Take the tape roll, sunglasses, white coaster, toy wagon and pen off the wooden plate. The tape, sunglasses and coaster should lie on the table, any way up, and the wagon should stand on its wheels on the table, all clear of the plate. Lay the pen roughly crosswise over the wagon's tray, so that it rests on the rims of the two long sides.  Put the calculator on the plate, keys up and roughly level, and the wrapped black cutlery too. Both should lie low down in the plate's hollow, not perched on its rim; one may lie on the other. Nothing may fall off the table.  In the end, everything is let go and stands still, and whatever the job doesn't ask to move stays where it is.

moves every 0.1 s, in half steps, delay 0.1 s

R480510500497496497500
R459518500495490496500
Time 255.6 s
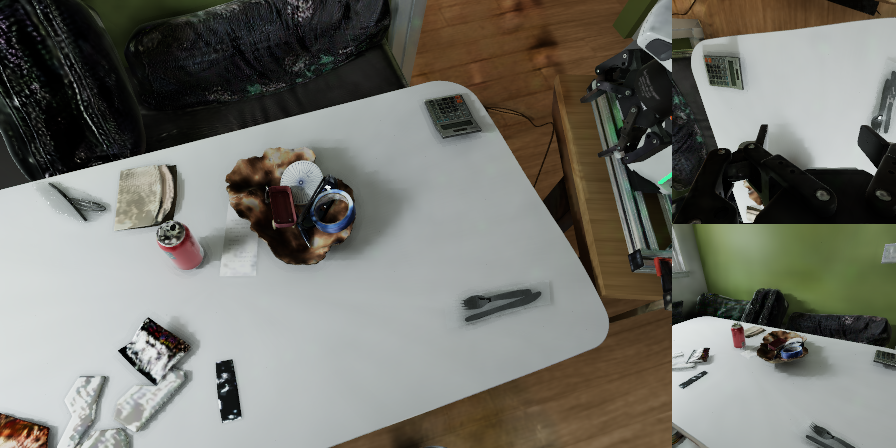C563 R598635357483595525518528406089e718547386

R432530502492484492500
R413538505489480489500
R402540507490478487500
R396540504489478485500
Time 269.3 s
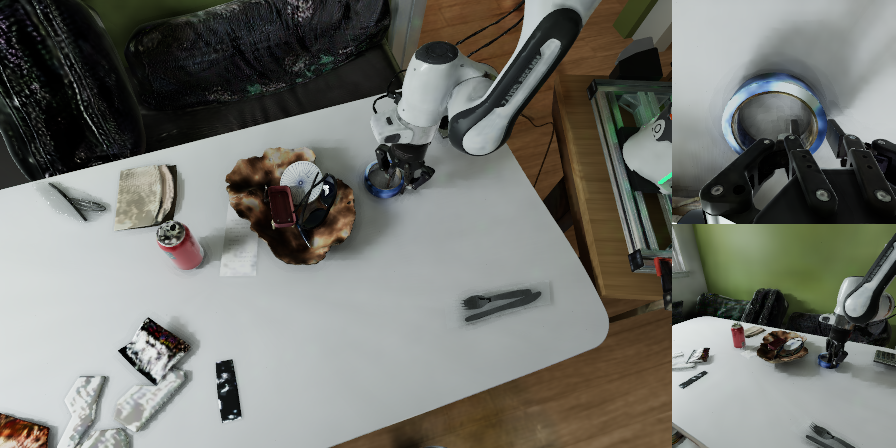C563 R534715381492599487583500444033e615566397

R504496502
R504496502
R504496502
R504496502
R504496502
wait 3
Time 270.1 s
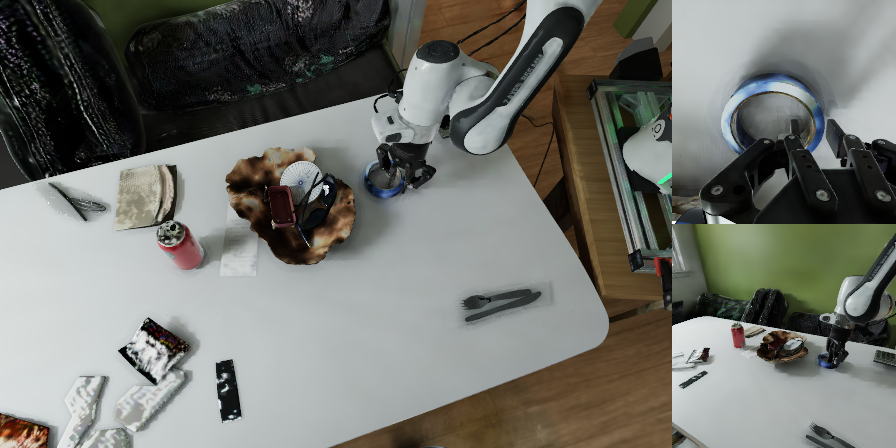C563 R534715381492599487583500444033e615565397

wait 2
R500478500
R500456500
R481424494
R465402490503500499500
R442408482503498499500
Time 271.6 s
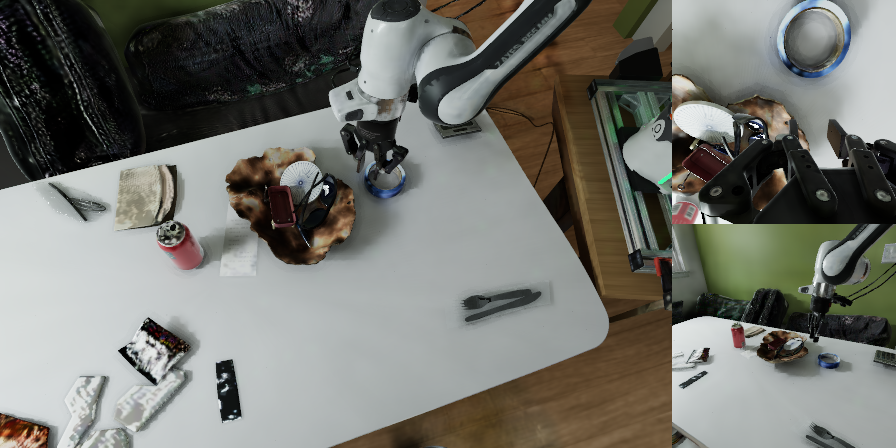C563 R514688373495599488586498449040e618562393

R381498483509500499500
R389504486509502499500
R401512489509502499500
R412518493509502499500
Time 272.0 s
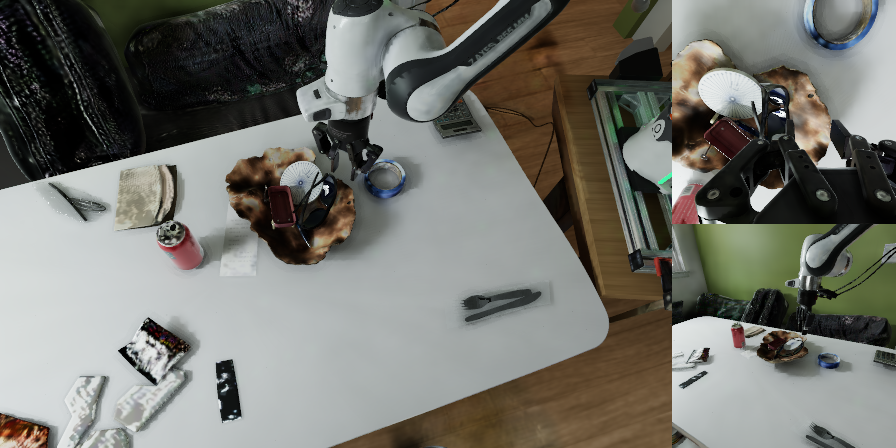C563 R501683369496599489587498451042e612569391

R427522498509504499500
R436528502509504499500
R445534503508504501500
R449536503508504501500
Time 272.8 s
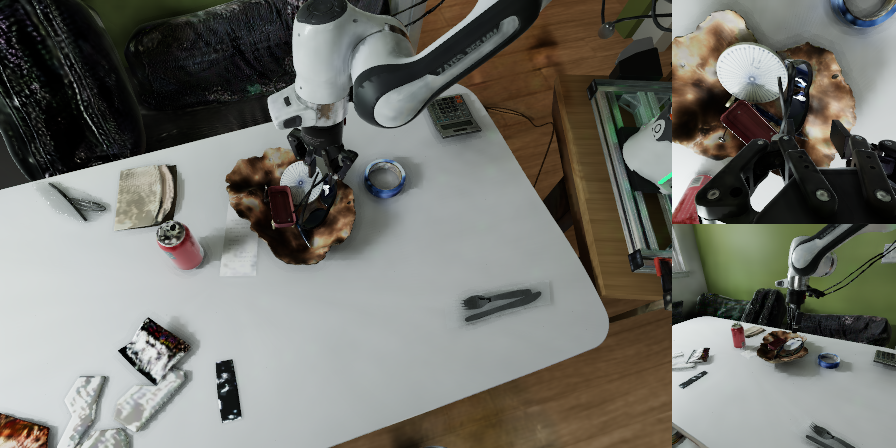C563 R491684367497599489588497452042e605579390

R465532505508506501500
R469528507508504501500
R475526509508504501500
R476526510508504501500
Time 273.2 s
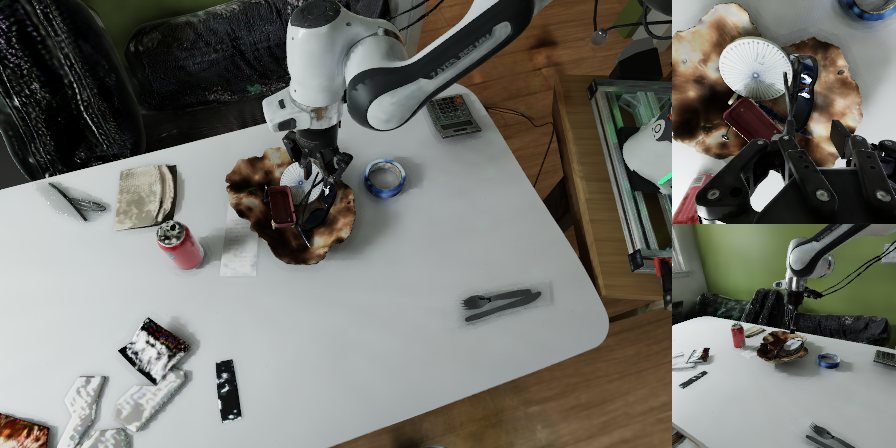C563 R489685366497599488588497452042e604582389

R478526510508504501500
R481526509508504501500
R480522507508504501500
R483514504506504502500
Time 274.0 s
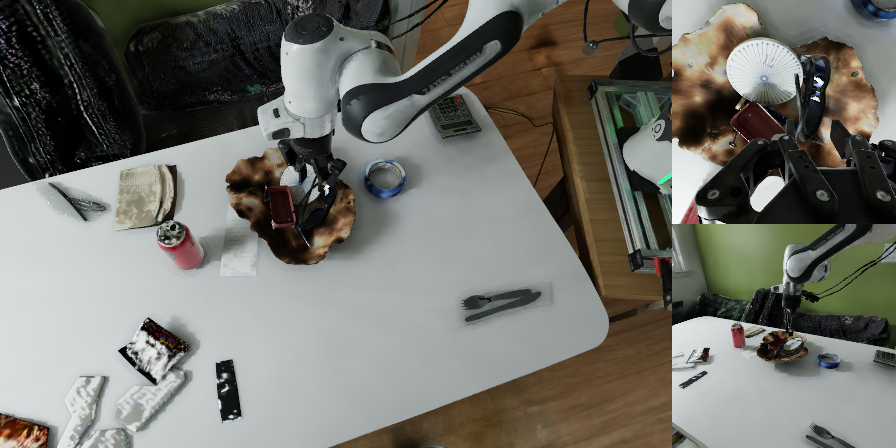C563 R486688367496600492587500450042e602586388

R504498502
R506500500
R506500500
R506500500
R506500500
R506498500
R506498500
R506498500
R506498500
R504498500
R504498500
R503496499
R503496499
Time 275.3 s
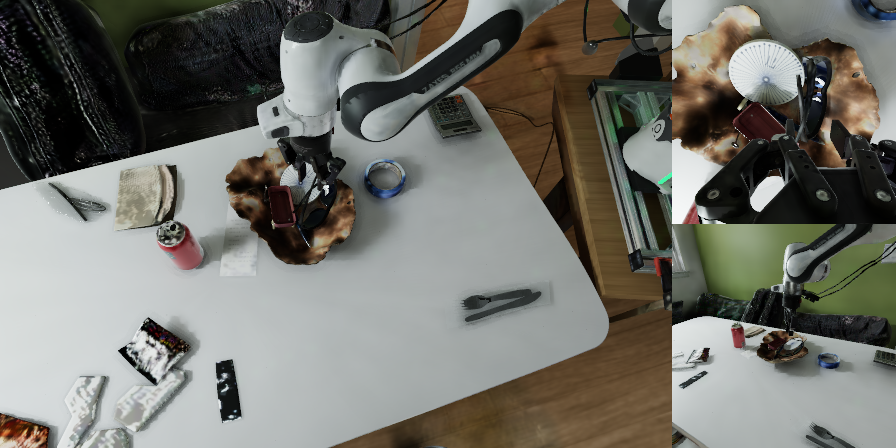C563 R486688367496600493586500450042e602586388

R503496499
hold
hold
hold
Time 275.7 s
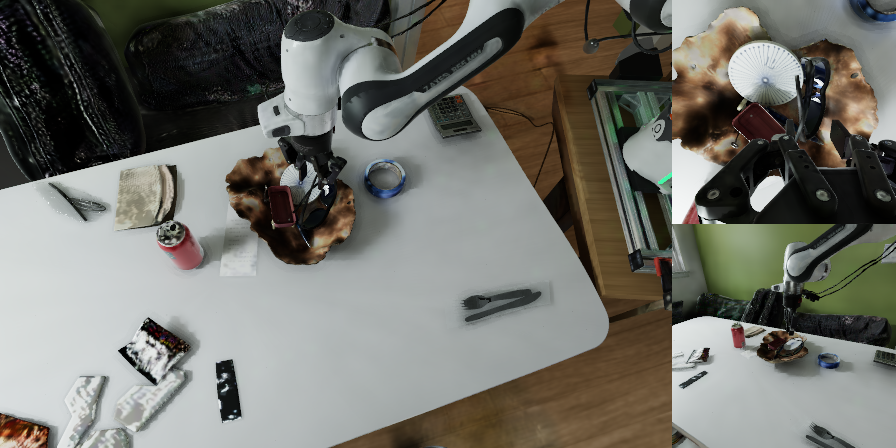C563 R486688368496600493586499450042e602586388

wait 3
R495524496
R496544494
R494548493
R488556493
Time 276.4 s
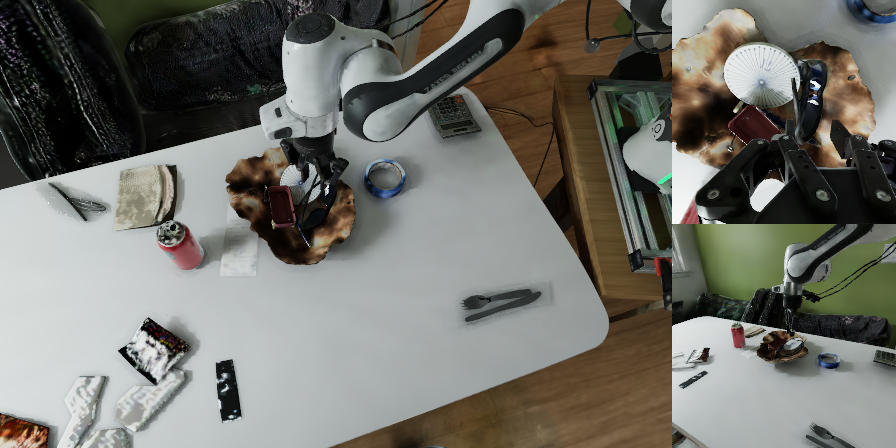C563 R488689367497600493586498450042e602586388

R483556493
R482552492
R481548494
R479540493
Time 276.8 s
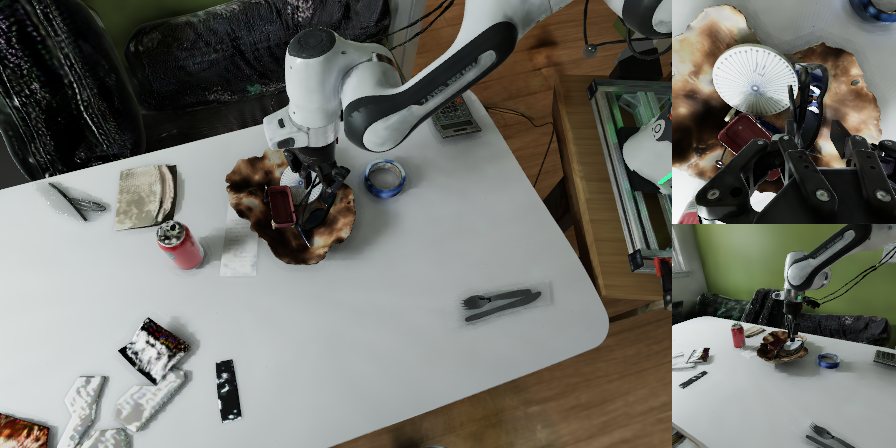C563 R488696367498600492586498450042e601588388

R478534495
R476530494
R476530494
R474532494
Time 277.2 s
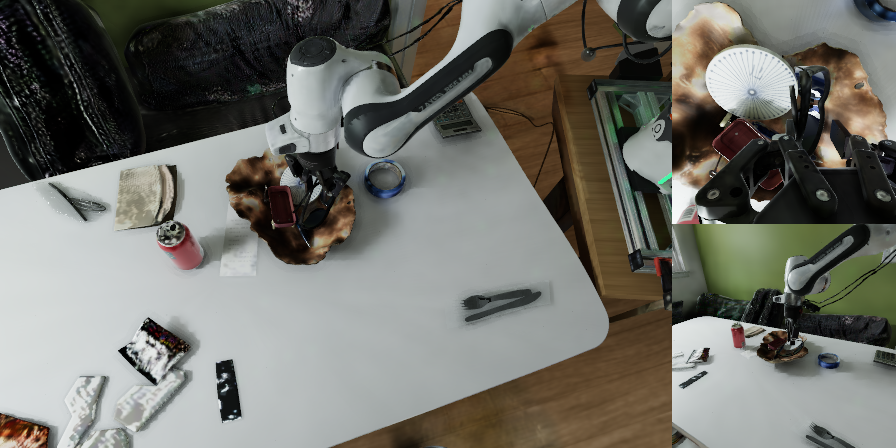C563 R489699367498600492586497449042e601590388

R474530494
R474526494
R474520495
R474516495
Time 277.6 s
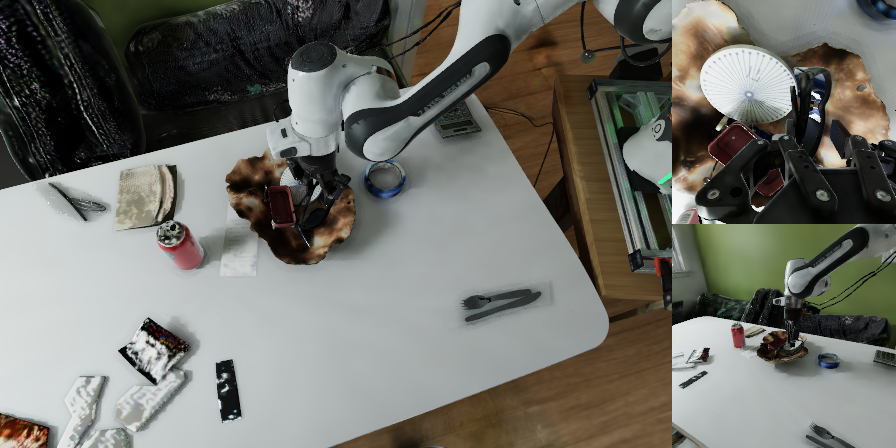C563 R489701367498600491586497449042e600591388

R474514495
R474514495
R474512495
R477506499501500503460
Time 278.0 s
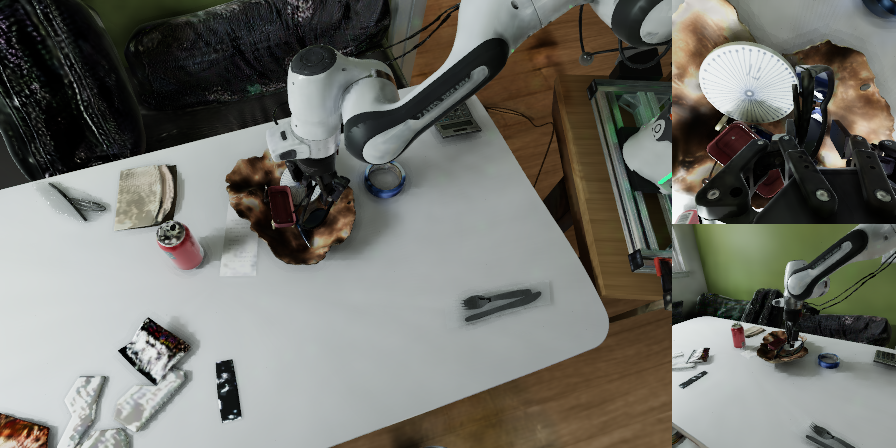C563 R488703366498600492587498450042e600592388

R482500501501500503460
R490496504502502501462
R498494506502502501471
R503494503501502498480
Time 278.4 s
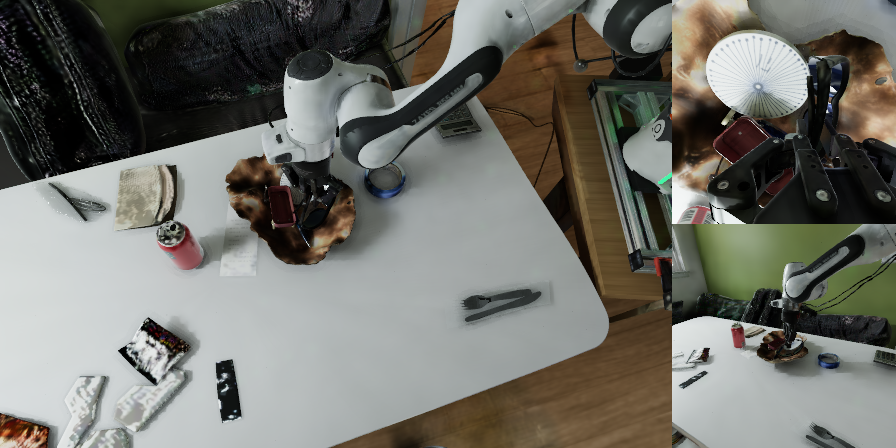C563 R485704366496600492587500450016e599595387

R507496503501500498489
R507498503501500498494
R507498503501500498494
R508498501501500498494
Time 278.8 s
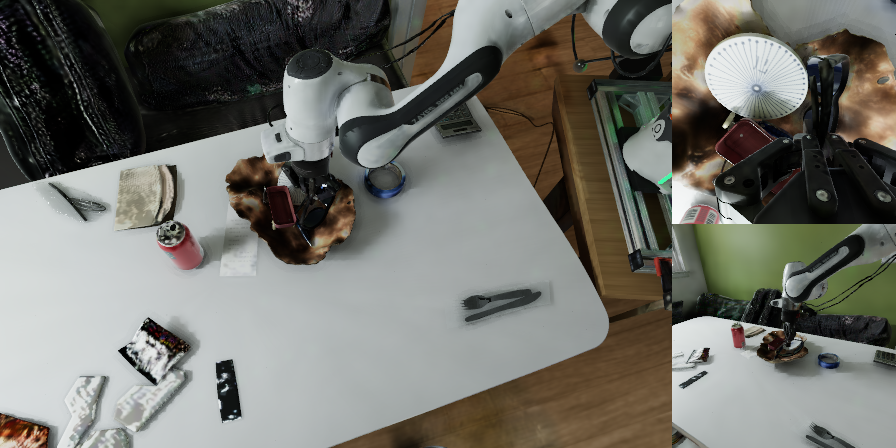C563 R485703366495600492586500450007e599596387

R508498501
R507496499
R506496500
R506496500
R506496500
R506498500
R504498500
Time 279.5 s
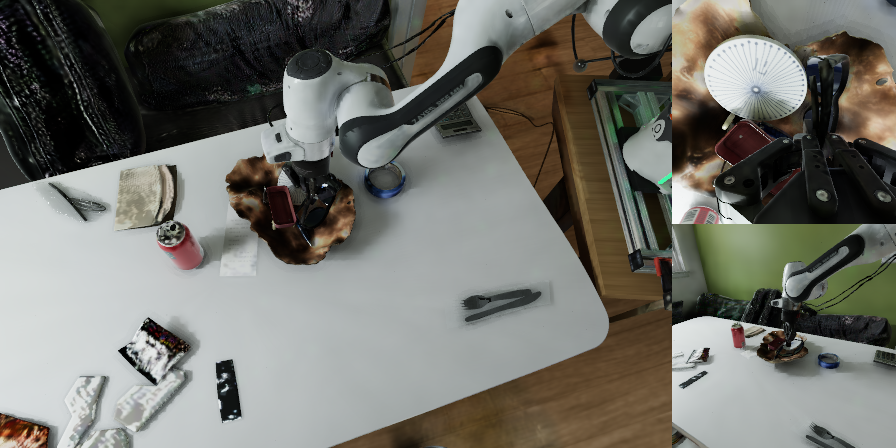C563 R485703366496600492586500450007e599595387

R504498500
hold
hold
R514488493
R526478485
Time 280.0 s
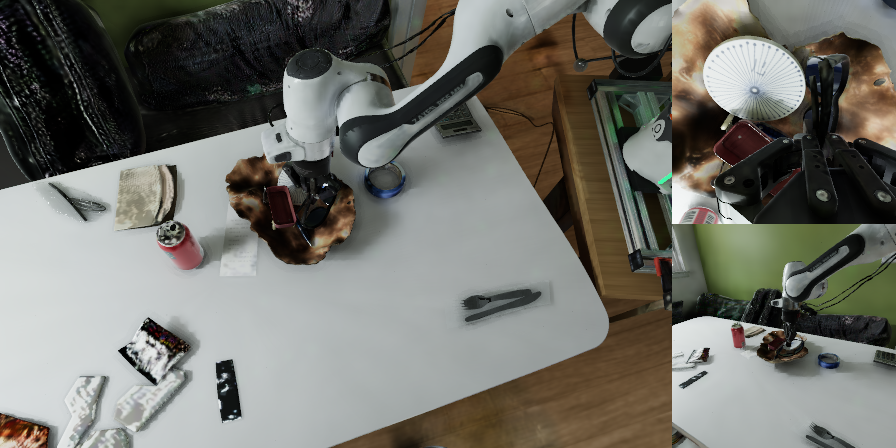C563 R485703366496600492586499450007e599595387

R529452482
R530430480
R531408483
R537396483
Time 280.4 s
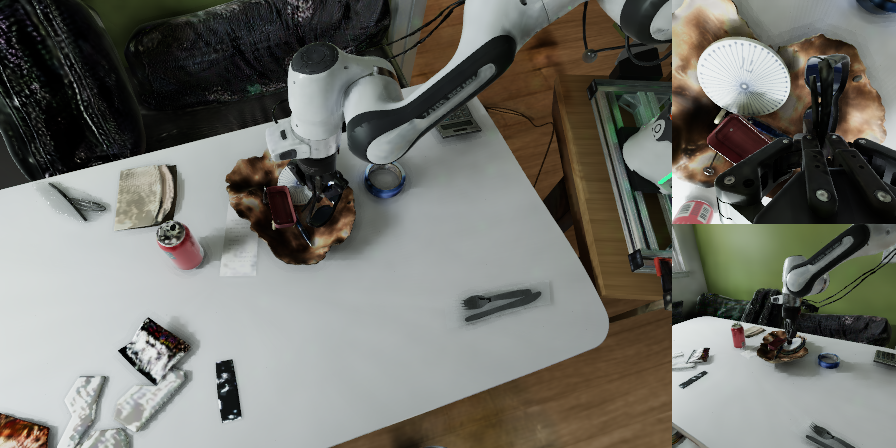C563 R489697364497600493586499450007e602588386

R562420481
R585450477
R601476475
R607494473495500502494
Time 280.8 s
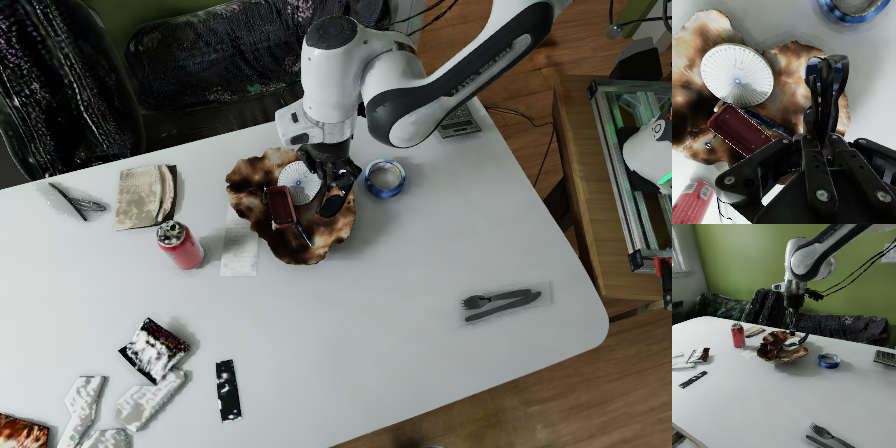C563 R496685363497600495586500450007e608575386

R607502473494500504494
R607504473493500506494
R581500478493500506494
R579498477493500506494
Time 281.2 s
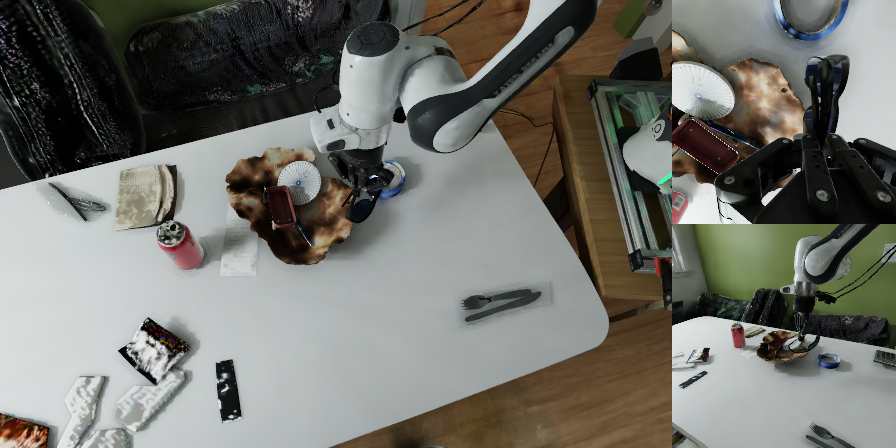C563 R511686360498600495586499449007e615565386

R577498476493500506494
R585498473493500506494
R565496473495498507494
R567500474494498508494
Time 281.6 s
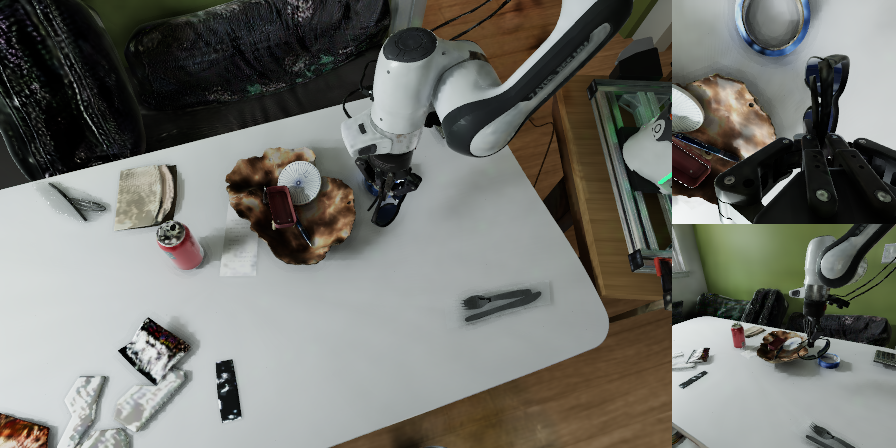C563 R522688359499600494586498449007e621559386

R568504472494500508494
R575510471494500508494
R562532472494500508494
R544544473494498508494
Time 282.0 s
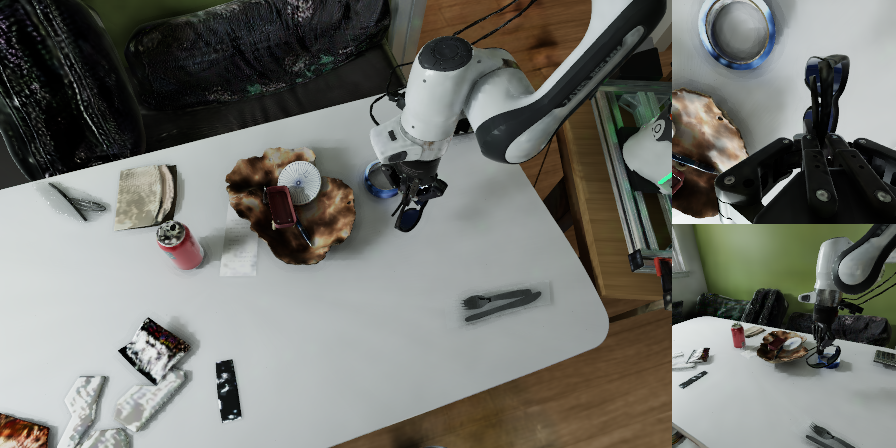C563 R536691357498600494586498449007e626554385

R525550476495498507494
R507538477495498507494
R491536475495498507494
R480536474495498507494
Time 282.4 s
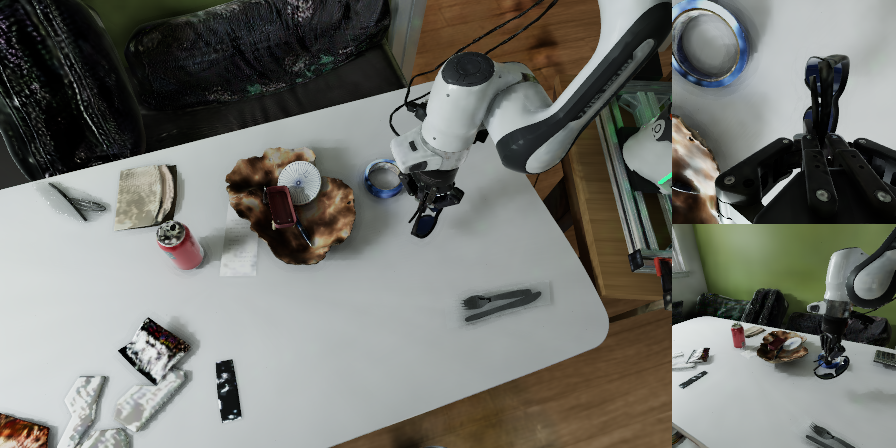C563 R544697357498600494586498449007e627553385

R474536474495498507494
R473536476495498507494
R471532477497498507494
R471528477497496507494
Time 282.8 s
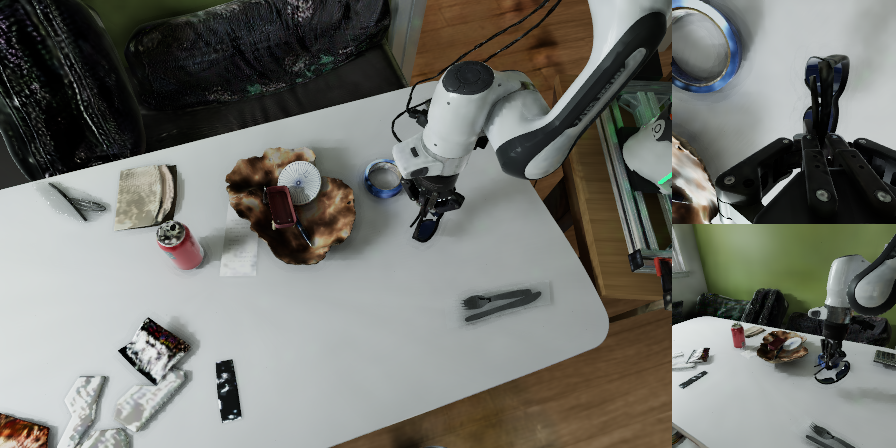C563 R545701356499600493586497448007e625555385

R468526478497496507494
R467524480497496507494
R467526482497496507494
R465520481499496508494
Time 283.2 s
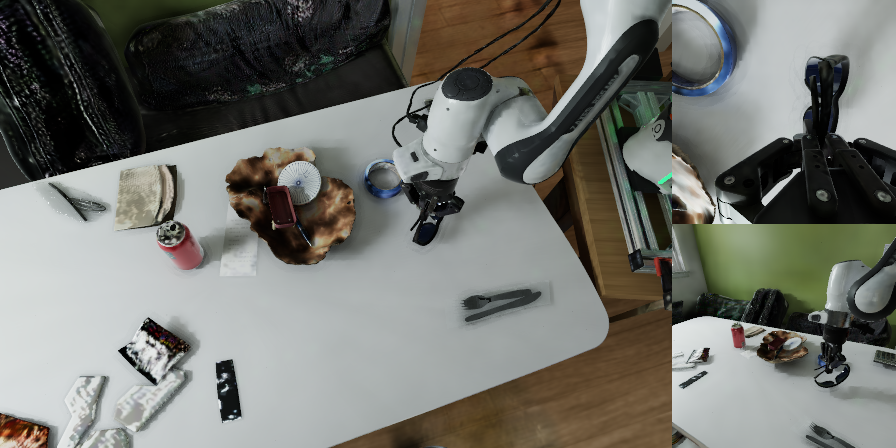C563 R545704356499600492585497448007e624556385

R465516481499496508494
R463512480499496508494
R464508478497496507494
R464508478497496507494
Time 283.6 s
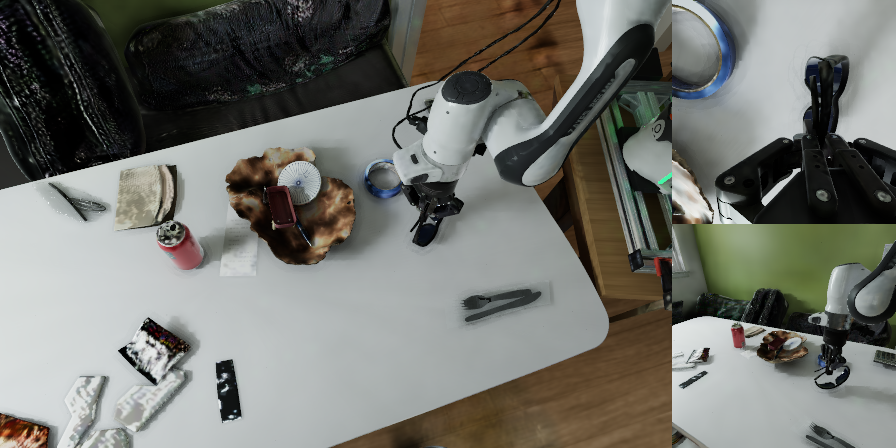C563 R545706356499600493586497448007e623557385

R463506480497496507494
R469508481497498507540
R478508484498498504540
R487506490499500502540
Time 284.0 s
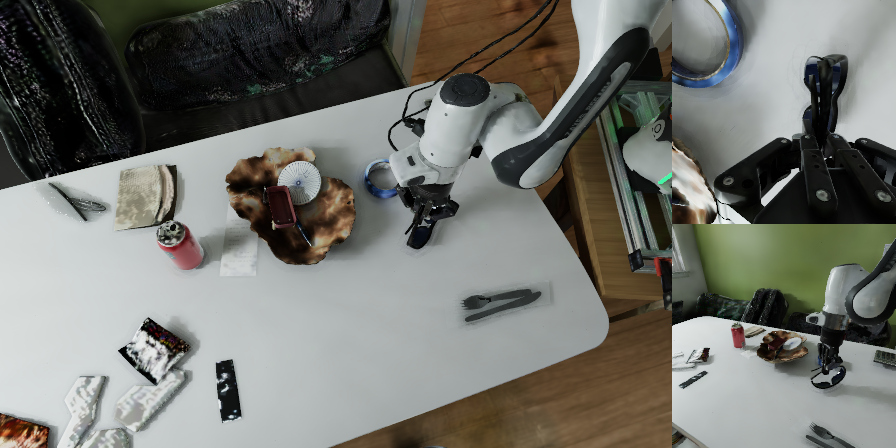C563 R542706355496600492586500449014e621558385

R494502493500500500532
R499498497500500500524
R502496501500500500515
R506496502500500500507
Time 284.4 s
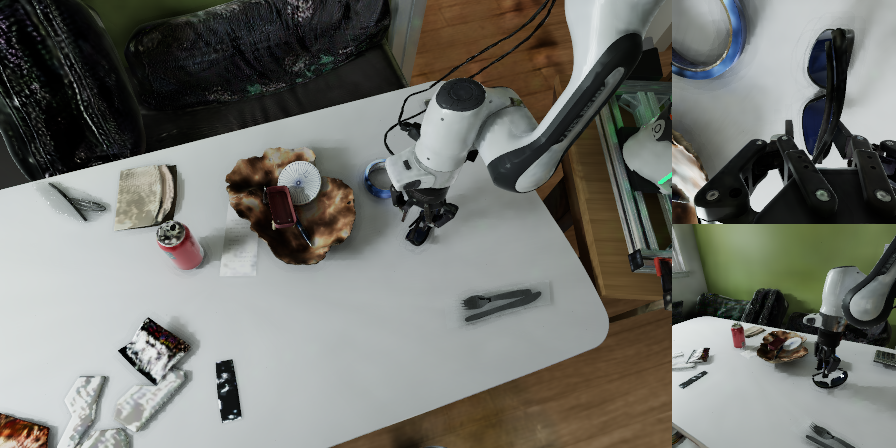C563 R540707353495600492586500450044e620560384

R506496502
R506496502
R506496502
R506496502
R506496502
R506496502
R506496502
R506496502
R506496502
R506496502
R504496502
hold
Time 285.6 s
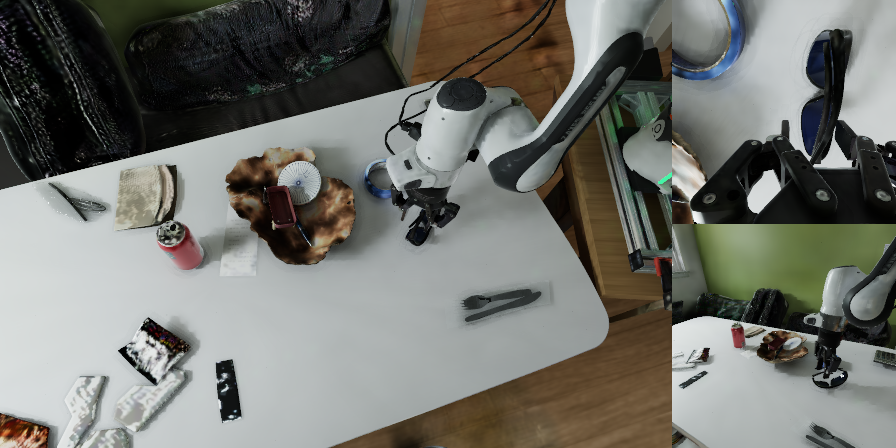C563 R541707353495600492586500450051e620560384

hold
hold
hold
hold
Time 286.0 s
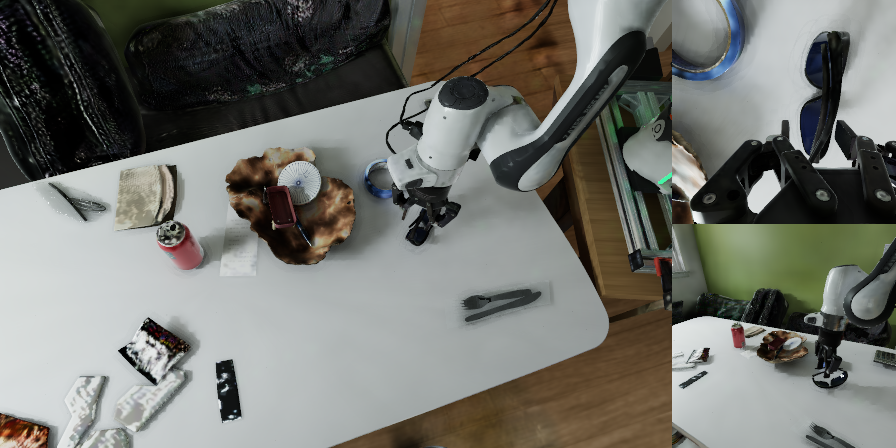C563 R541706354495600492586500450051e621559385

R498476499
R498452499
R474426504502492501500
R453410509504484502500
R430426512506474502500
R410452514507466503500
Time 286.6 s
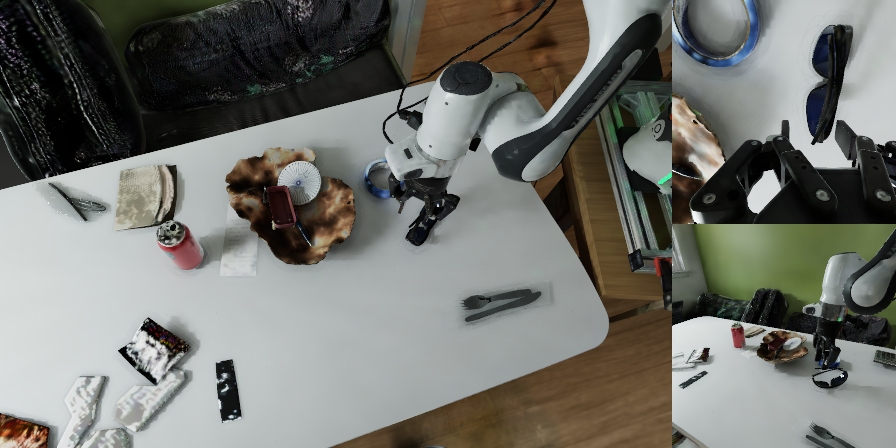C563 R537697354492599492588503452051e624556385

R400478512507464503500
R421500508504472500500
R413512505504470500500
R406518506504468500500
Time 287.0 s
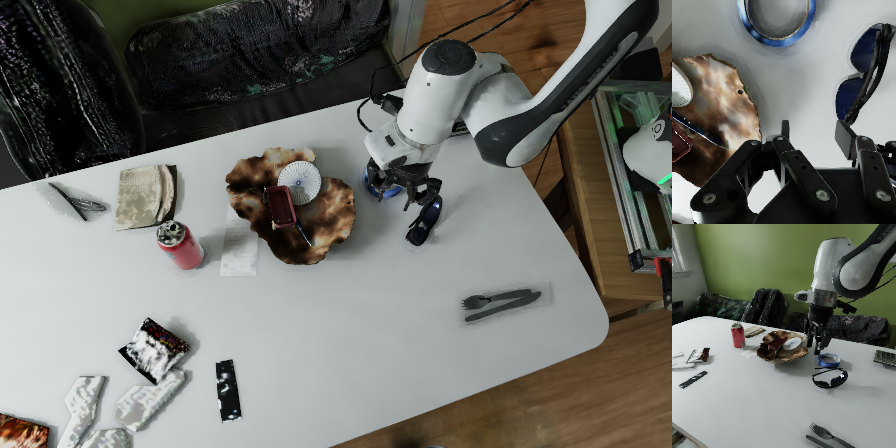C563 R527689356489599495593508464051e624556386

R393516507506464500500
R409516505504472500500
R404516505504470500517
R400516506506468500517
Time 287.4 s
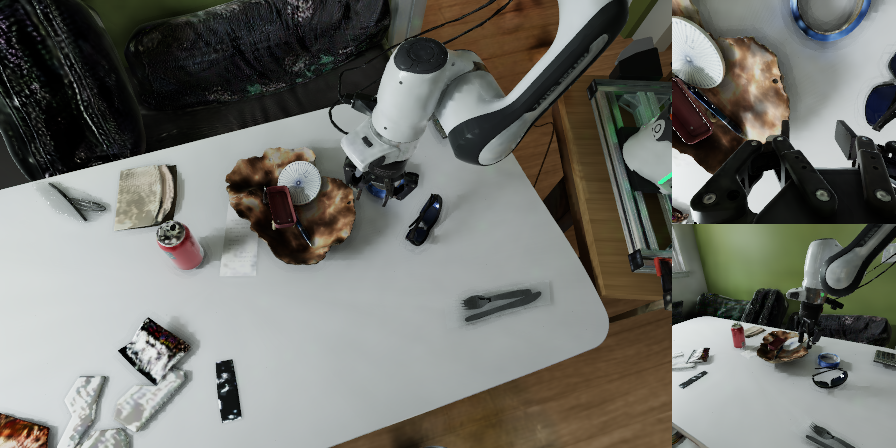C563 R516689357487599496597511477051e619560387

R391512506506464500514
R410514503504472500505
R407516504504472500500
R403518505504468502500
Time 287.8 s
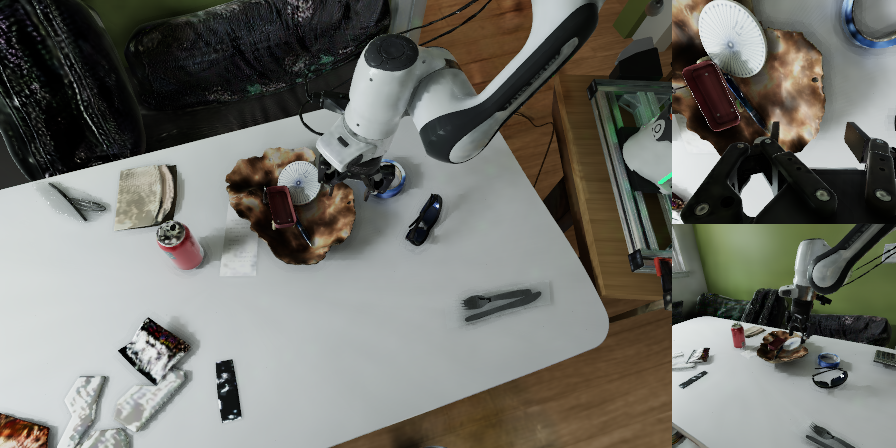C563 R503687359485599497599515492068e613567388

R392516505506464502500
R410518503504472500500
R410522503504474500500
R412524502504474500500
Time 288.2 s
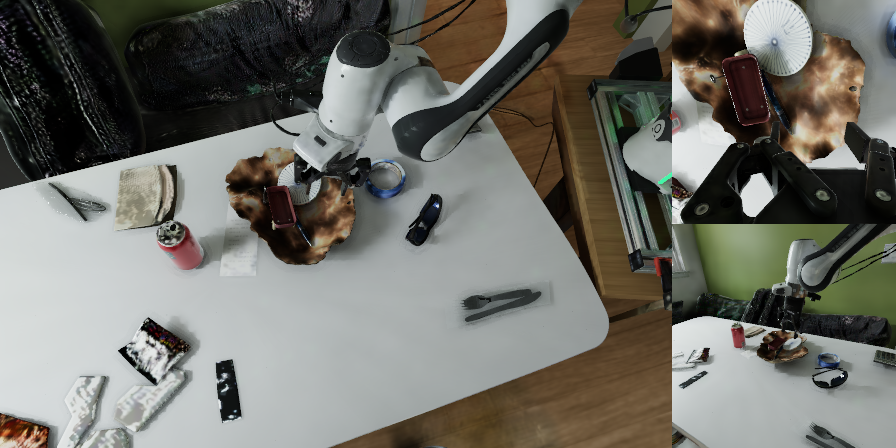C563 R491686360482598498598518505068e608574388

R415524501504474500500
R422526500503478499500
R436528497503482499500
R447532497501486498500
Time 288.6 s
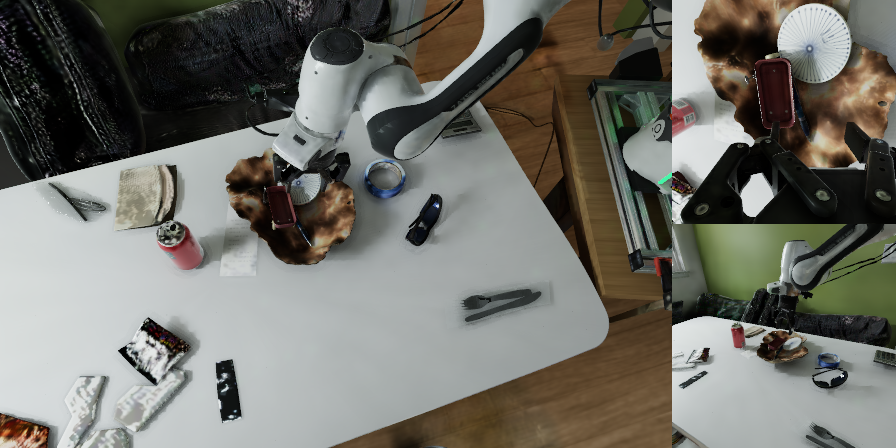C563 R482686362480598498597520515068e604582389

R457534495502490496500
R464536493502492496500
R466534492502494496500
R468534493502494496500
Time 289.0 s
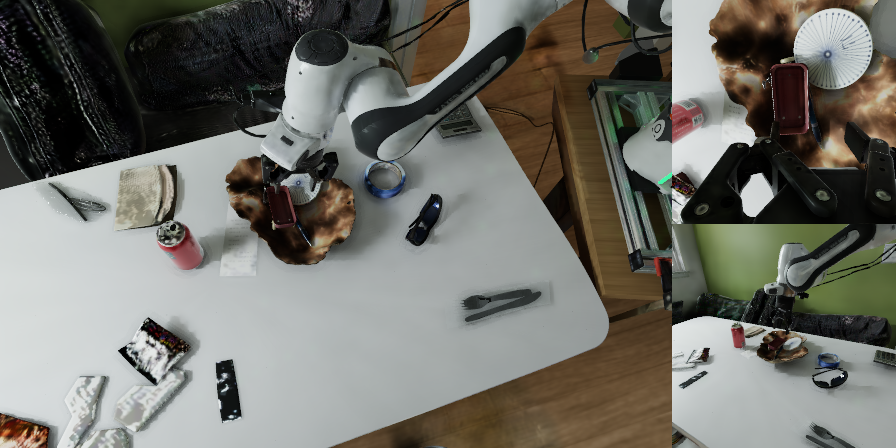C563 R477687362480598498596520518068e601588388

R470534494502494496500
R471534497502494496500
R477532497502494496500
R484530496502494496500
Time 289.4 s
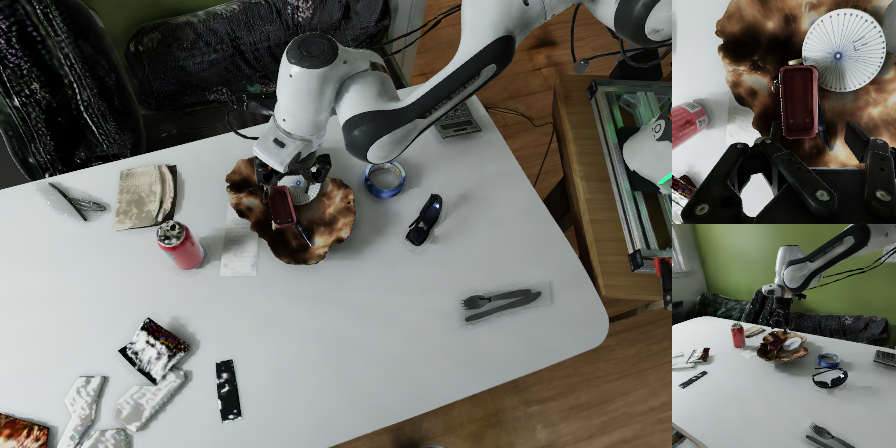C563 R473689362480598498596520518068e600593387

R490526494502494496500
R494524493502494496500
R494522493502494496500
R496522494502494496500
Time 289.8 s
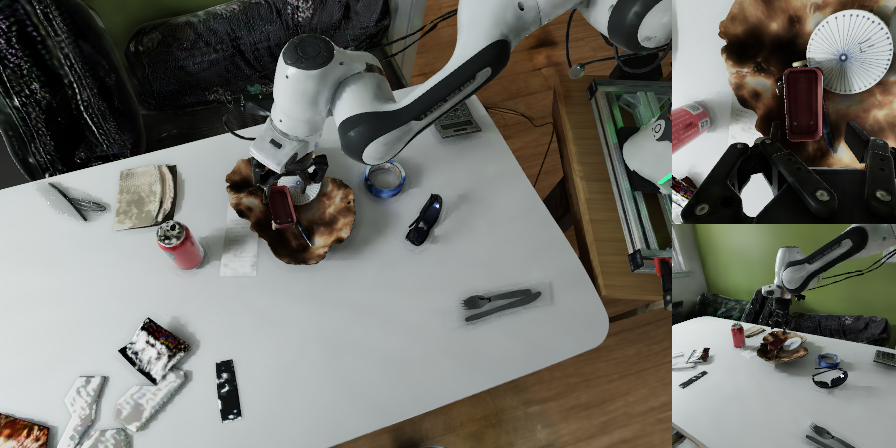C563 R472689363480598498596520518068e599596387

R493518495501494498500
R488508497
R487494501
R490488504
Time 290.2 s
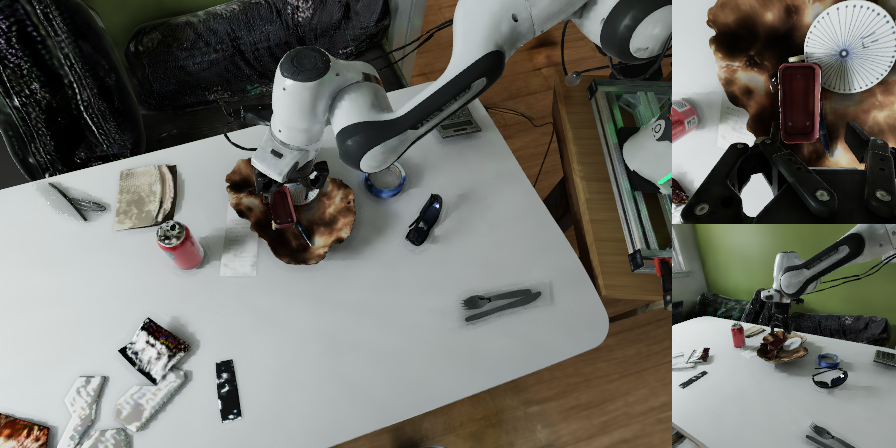C563 R473694361482598497596518521068e598599386

R494486504
R498492504
hold
R504500500
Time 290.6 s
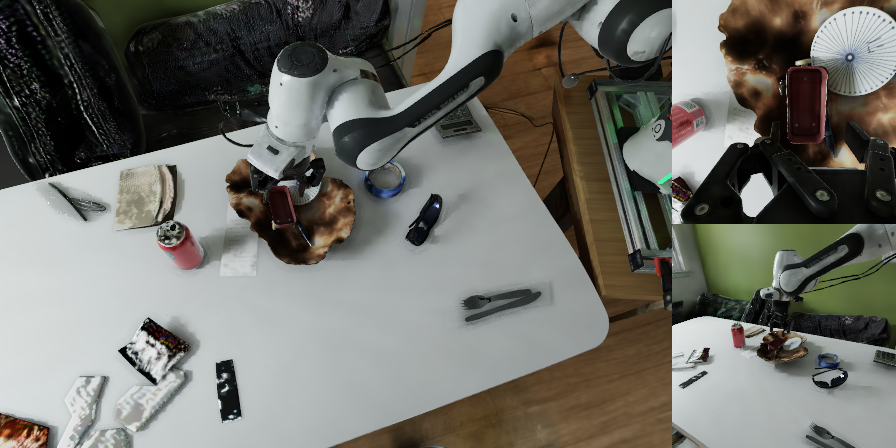C563 R471692362481598498596519521068e598600386

R505502498
R505500498
R505500498
R504500500
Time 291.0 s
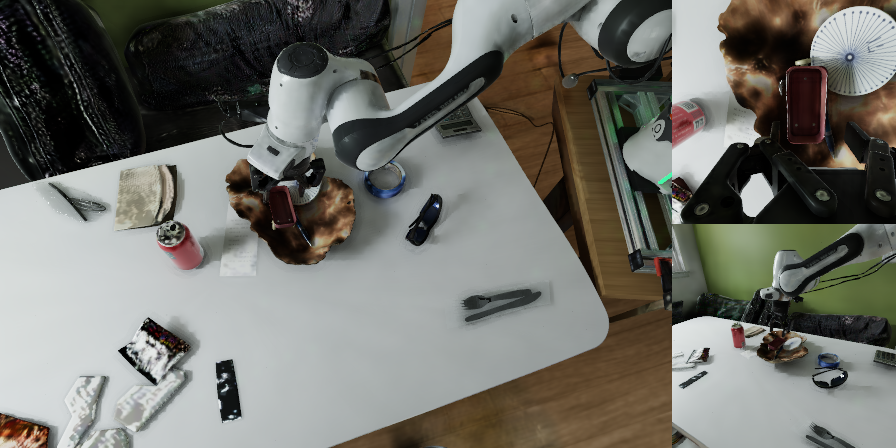C563 R471692362481598498596519521068e598600386

R504500500
R504500502
R504500502
R504500502
R498522499501498498500
R494542498503496499500
R490542498
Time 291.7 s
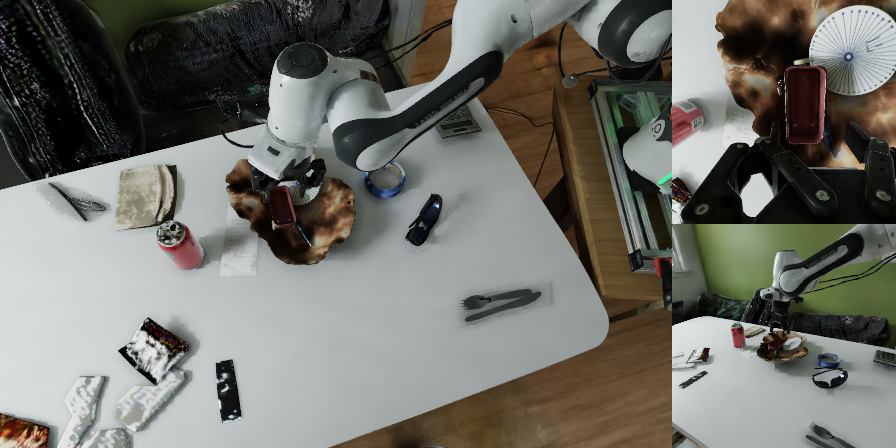C563 R472693362482598498596518521068e598600386

R482548497
R476544496501496503500
R471540497
R472536499
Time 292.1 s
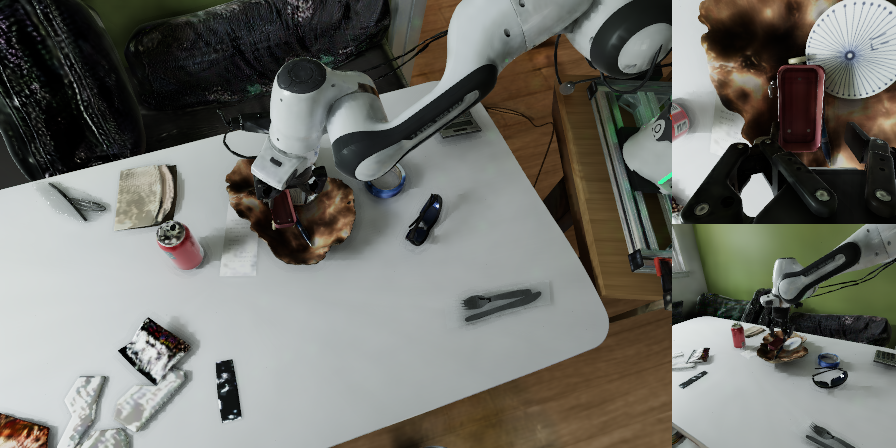C563 R472699361484599498596516523068e597605385

R472530499
R476524501
R478520501501498503500
R478520501
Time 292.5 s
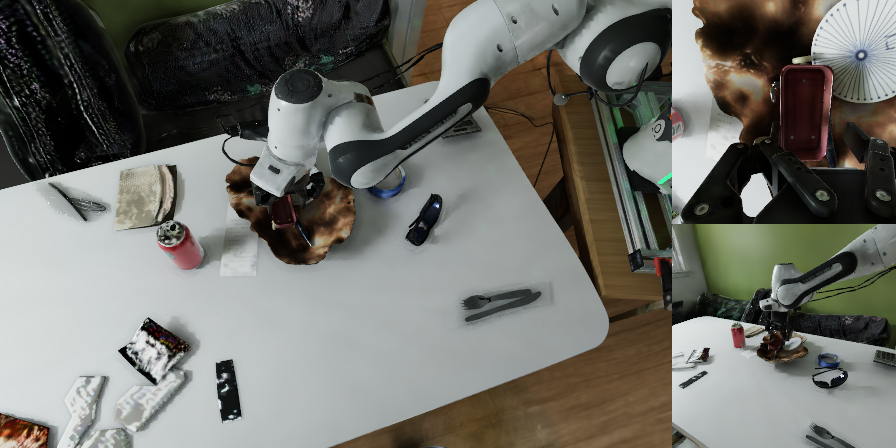C563 R471703361484599498596516524068e596611384

R480522502
R480520502e500558489
R481516505
R483510504
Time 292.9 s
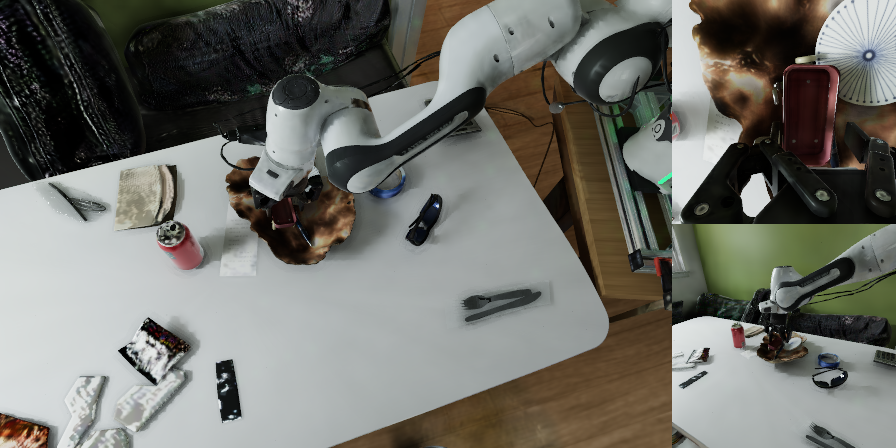C563 R470706360484599498595516525068e596615383

R485506505e501528498
R487504505
R489502506
R487500505
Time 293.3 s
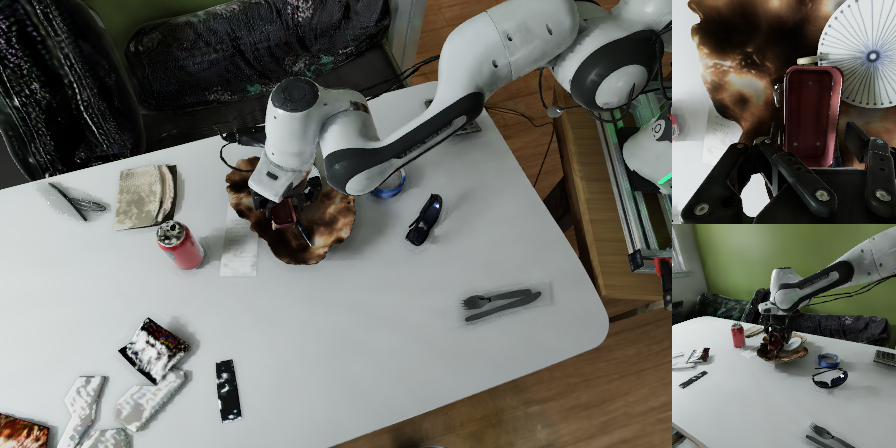C563 R470707361484599499595516525068e596618382

R486496503500502504460
R488490502500502504460
R491490501498500504460
R496492500499500502460
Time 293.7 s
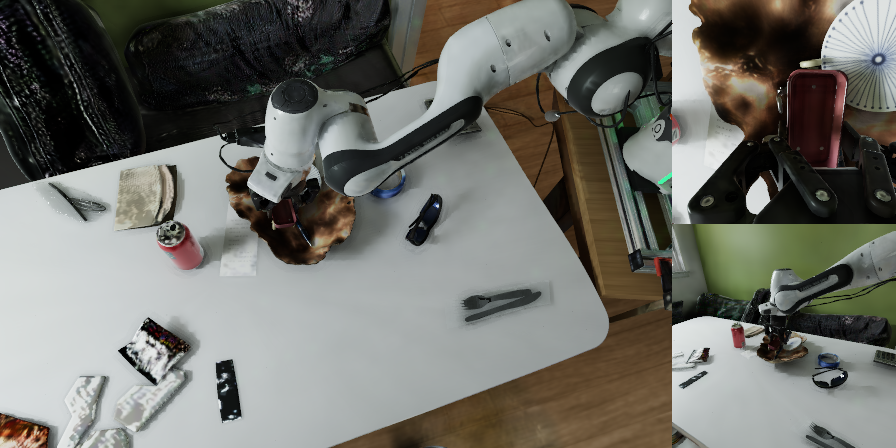C563 R469708361483598498595517525053e596621382

R497496501499500502460
R499498502500500500460
R500498500500500500460
hold
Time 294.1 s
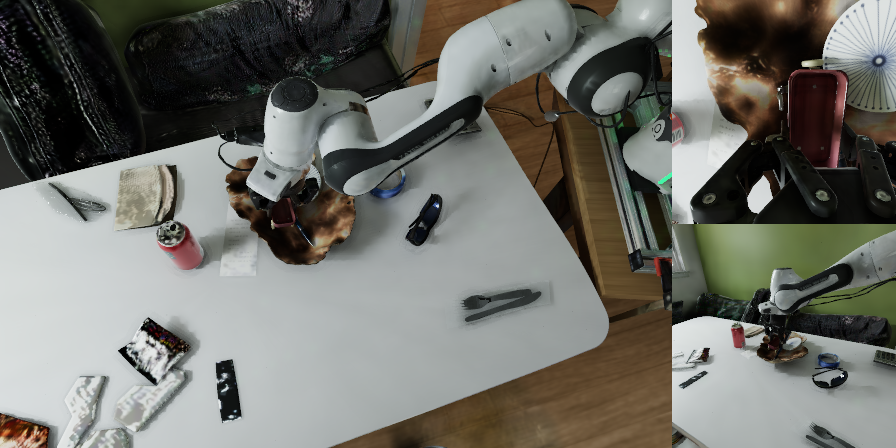C563 R468707361482598498595518525051e596621382

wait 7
R504478500
R506458500
R511432500
R518414499
R535410489502494496490
R552414479504488495490
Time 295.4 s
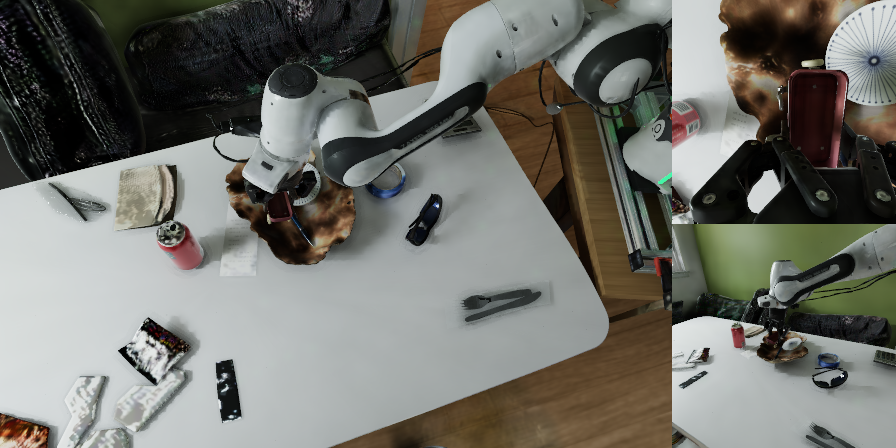C563 R467698360481598498595519525051e596614382

R576442463507478494490
R592468452508470492490
R595488453508468492490
R600502453508466490490
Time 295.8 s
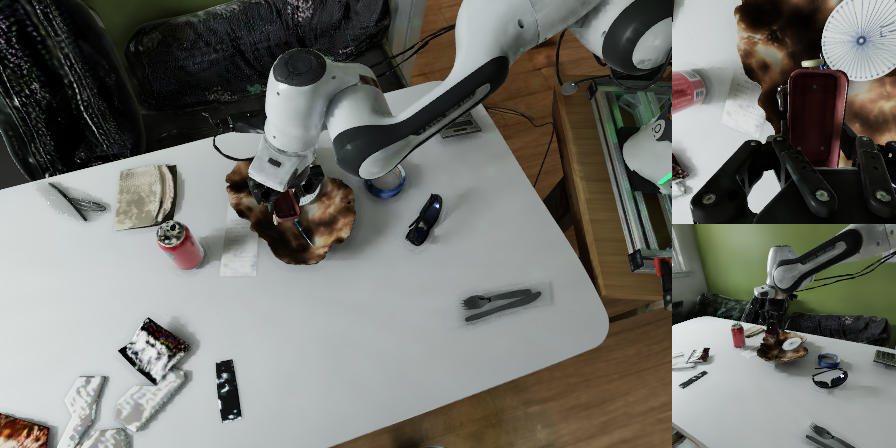C563 R473689353483598497592517535051e598600383

R601504456509466493490
R595504460509466493490
R594502457509466495490
R595498455509464495490
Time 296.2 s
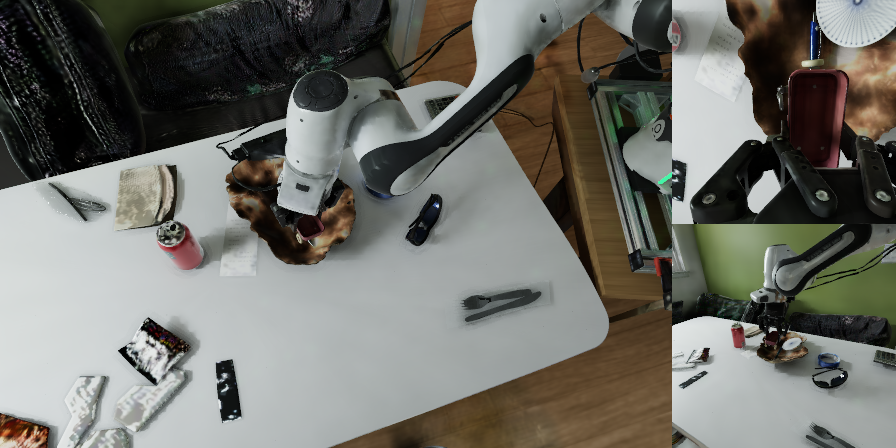C563 R484690344487599498586512550051e601590382

R589498459509466495490
R589498457509466495490
R590498455508464497490
R584498459508466497490
